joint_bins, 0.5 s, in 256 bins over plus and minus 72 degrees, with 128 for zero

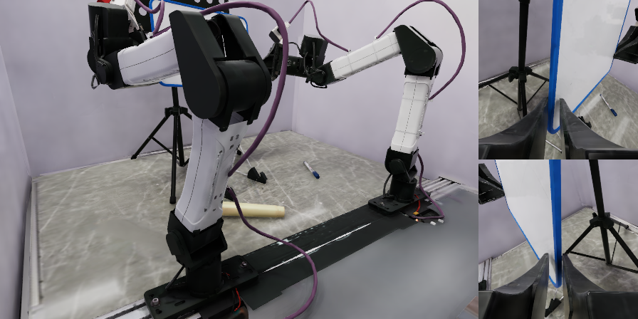R joints 17 89 62 40 -45 30, 391 -54 349, 47 87 16, 86 -40 -33, 14. L joints 14 71 57 26 59 -26, 365 241 381, 69 -71 11, -71 -65 26, 14. Camera -389 486 431, 78 -50 -37, -54 -84 1

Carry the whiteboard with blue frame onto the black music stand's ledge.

136 135 170 100 140 122 0 134 149 178 126 136 110 0
